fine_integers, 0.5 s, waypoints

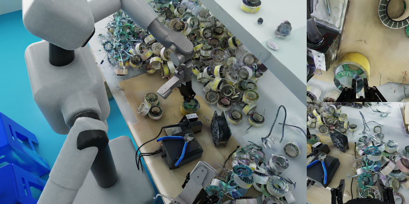R 263 -443 257, 76 30 -58, 37 -93 0, 70. L 459 -20 68, 9 -14 -99, -27 95 -16, 15. Camera 18 -611 1018, 25 54 -80, 91 -41 0
26347,-44287,25734,-26008,-5010,-13379,7020,45913,-1998,6786,-4224,30288,-2383,1507

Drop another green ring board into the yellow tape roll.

26347,-44287,25734,-26008,-5010,-13379,7020,45924,-1988,6832,-4217,30235,-2484,3088
